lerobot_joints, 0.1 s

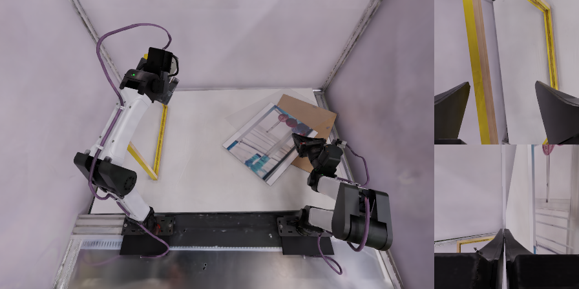R joints -15 73 13 47 -20 81, 344 -303 142, 97 9 -21, -20 -11 -97, 1. L joints -19 101 114 -59 -37 18, 422 279 337, 73 39 -57, -8 -78 -63, 85. Camera -120 10 856, 51 3 -86, 1 -100 -3
{"right_j1.pos": -15.4, "right_j2.pos": 73.1, "right_j3.pos": 12.9, "right_j4.pos": 47.2, "right_j5.pos": -19.9, "right_j6.pos": 80.7, "right_grip.pos": 1, "left_j1.pos": -18.7, "left_j2.pos": 100.6, "left_j3.pos": 113.9, "left_j4.pos": -58.9, "left_j5.pos": -36.8, "left_j6.pos": 18.5, "left_grip.pos": 98}

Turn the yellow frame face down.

{"right_j1.pos": -15.4, "right_j2.pos": 73.1, "right_j3.pos": 12.9, "right_j4.pos": 47.2, "right_j5.pos": -19.9, "right_j6.pos": 80.7, "right_grip.pos": 0, "left_j1.pos": -24.3, "left_j2.pos": 96.8, "left_j3.pos": 100.6, "left_j4.pos": -40.8, "left_j5.pos": -56.8, "left_j6.pos": 33.2, "left_grip.pos": 99}
